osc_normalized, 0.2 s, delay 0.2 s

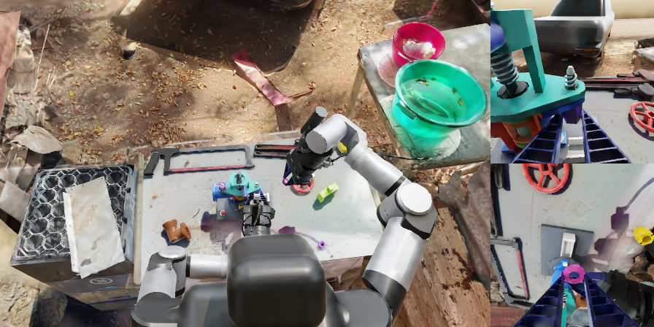R 436 -136 204, -4 25 -97, -98 -18 0, 26. L 430 -33 131, 98 -7 -18, -7 -100 0, 25. Camera 18 17 1204, 44 -1 -90, -6 -100 -2

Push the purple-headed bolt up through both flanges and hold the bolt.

[0.000, 0.000, 0.000, 0.000, 0.000, 0.000, 0.76, -0.001, 0.004, 0.011, 0.000, 0.000, 0.000, 0.81]
